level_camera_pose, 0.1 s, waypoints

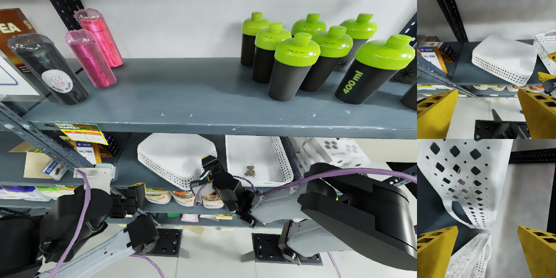R -14 533 298, -46 32 83, -19 -95 26, 93. L -257 405 176, 0 56 83, 100 4 -3, 93. Camera 625, -2 76 65, 100 2 0
R496633325454532583481405526093 L436601294500556583600504497093

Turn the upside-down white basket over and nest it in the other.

R496634326451531582481405525093
